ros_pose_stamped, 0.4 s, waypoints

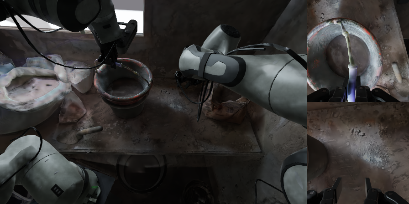R 543 -7 257, 14 25 -96, 30 -93 -20, 41. L 411 276 414, 11 -1 -99, -99 0 -11, 14. Camera -8 1 847, 56 14 -82, 30 -95 5
right_pose: {position: {x: 0.5431, y: -0.0071, z: 0.2575}, orientation: {x: -0.979, y: -0.141, z: -0.089, w: 0.115}}
right_gripper: {position: 0.0414}
left_pose: {position: {x: 0.4110, y: 0.2755, z: 0.4139}, orientation: {x: -0.705, y: 0.707, z: -0.042, w: 0.037}}
left_gripper: {position: 0.0140}

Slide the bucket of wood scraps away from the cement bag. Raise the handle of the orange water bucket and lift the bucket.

right_pose: {position: {x: 0.5431, y: -0.0070, z: 0.2574}, orientation: {x: -0.979, y: -0.141, z: -0.089, w: 0.115}}
right_gripper: {position: 0.0422}
left_pose: {position: {x: 0.3725, y: 0.2839, z: 0.3841}, orientation: {x: -0.709, y: 0.704, z: -0.035, w: 0.039}}
left_gripper: {position: 0.0001}
